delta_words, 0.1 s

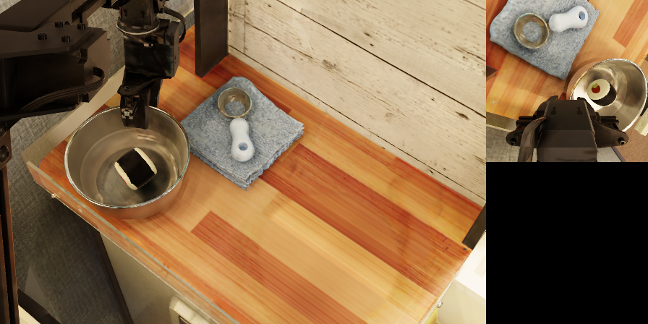R -100 574 430, -5 96 -28, -15 -28 -95, 25. Camera 612, 0 84 54, 100 0 0

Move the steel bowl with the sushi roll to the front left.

R right 3 up 32 away 5 tipaway 0 open 4
